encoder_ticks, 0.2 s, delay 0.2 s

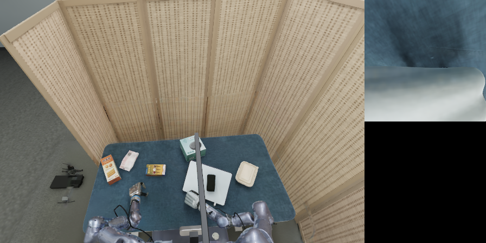R joints 37 -110 17 -88 -59 39 -109, 342 -26 20, 17 -12 -98, 39 92 -5, 40, tips -26 93 119, -42 128 139, -45 75 100, -54 73 77, -71 74 70. L joints -29 -87 -19 -92 30 60 25, 401 306 40, 25 -57 -78, 88 47 -5, 37, tips -2 93 119, 15 125 148, 22 79 88, 35 79 70, 53 83 64. Camera -86 28 1276, 68 1 -74, -2 -100 -3
2473,801,2241,1051,1376,2489,811,40,-26,93,119,-42,128,139,-45,75,100,-54,73,77,-71,74,70,1723,1054,1835,999,2384,2733,2335,37,-2,93,119,15,125,148,22,79,88,35,79,70,53,83,64

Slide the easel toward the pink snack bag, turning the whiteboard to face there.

2483,813,2255,1075,1358,2466,845,35,-26,93,119,-42,128,139,-45,75,100,-54,73,77,-71,74,70,1723,1054,1835,999,2384,2733,2335,36,-2,93,119,15,126,148,22,79,88,35,79,70,53,83,64
